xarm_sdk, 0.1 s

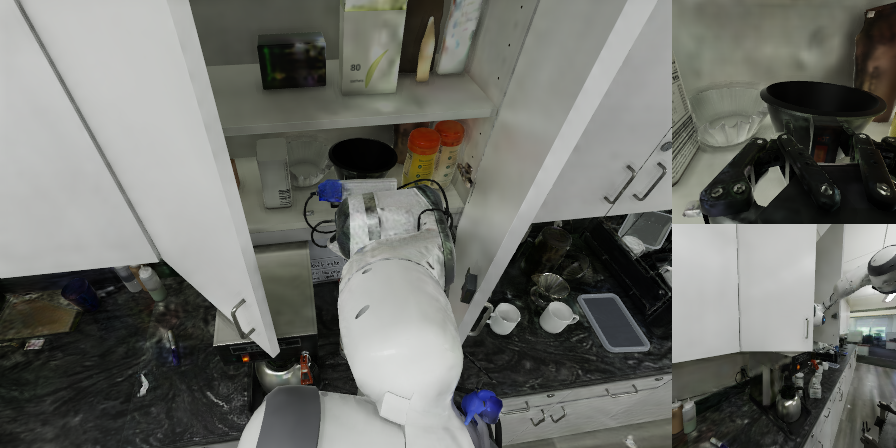R 850 -51 608, 98 14 -11, 14 -99 0, 48. Camera 153 -60 1166, 70 6 -72, 9 -100 0
arm.set_servo_cartesian([849.6, -50.6, 607.7, 179.9, -83.6, 8.2])
arm.set_gripper_position(465)

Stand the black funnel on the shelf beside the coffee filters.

arm.set_servo_cartesian([849.2, -52.6, 604.8, 181.0, -83.5, 6.9])
arm.set_gripper_position(466)
